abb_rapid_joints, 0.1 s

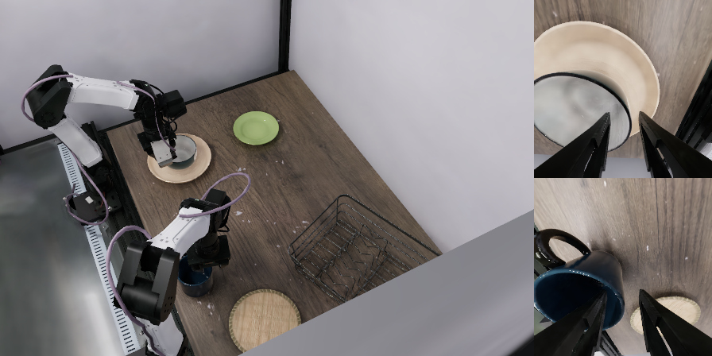R joints 46 91 60 -60 0 -30, 183 -119 77, -1 -1 -100, 97 -26 0, 39. L joints 2 76 44 -56 1 91, 202 308 64, 3 0 -100, -100 -1 -3, 36. Camera 38 -725 1232, 28 55 -79, 89 -45 0
T_ROB_R: MoveAbsJ [45.8,90.5,59.6,-59.6,-0.1,-29.7], vmax, fine, tool0;
T_ROB_R: g_MoveTo 39.2;
T_ROB_L: MoveAbsJ [1.6,75.8,43.8,-56.3,0.5,90.8], vmax, fine, tool0;
T_ROB_L: g_MoveTo 35.7;

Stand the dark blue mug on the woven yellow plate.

T_ROB_R: MoveAbsJ [45.8,90.6,59.2,-59.6,0.0,-29.7], vmax, fine, tool0;
T_ROB_R: g_MoveTo 39.9;
T_ROB_L: MoveAbsJ [1.7,76.5,43.6,-56.9,0.6,90.9], vmax, fine, tool0;
T_ROB_L: g_MoveTo 35.8;
